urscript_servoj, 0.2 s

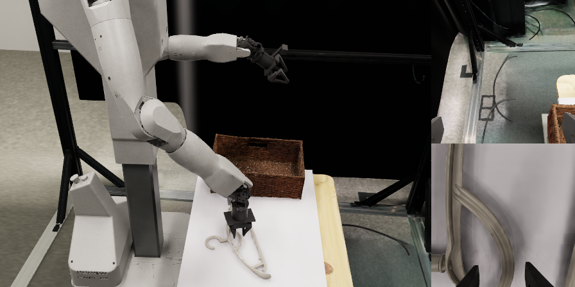R joints -18 -29 57 45 41 -1 42, 416 -310 29, 0 0 -100, 97 26 0, 34. L joints -6 8 0 -98 0 39 1, 598 272 392, 80 4 -60, -3 -99 -11, 89. Torso joints -30. Base. Camera 393 -1547 1277, -4 82 -56, 100 5 0
servoj([-0.3081, -0.5046, 0.9916, 0.7865, 0.7074, -0.0107, 0.7296]) # right
rq_move(160) # right
servoj([-0.1055, 0.1335, -0.0049, -1.7144, 0.0063, 0.6806, 0.0135]) # left
rq_move(1) # left
set_torso([-0.030])
set_base([0.000, 0.000, 0.0000])

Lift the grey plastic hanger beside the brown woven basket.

servoj([-0.3144, -0.4901, 0.9939, 0.7501, 0.7110, 0.0022, 0.7147]) # right
rq_move(159) # right
rq_move(2) # left
